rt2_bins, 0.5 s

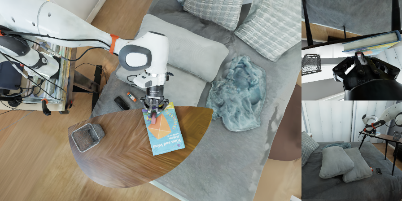R 758 -332 26, -2 -79 -62, 99 -8 7, 20. Camera 742 -342 622, 0 13 -99, 100 2 0

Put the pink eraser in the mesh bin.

0 92 121 182 164 126 126 254
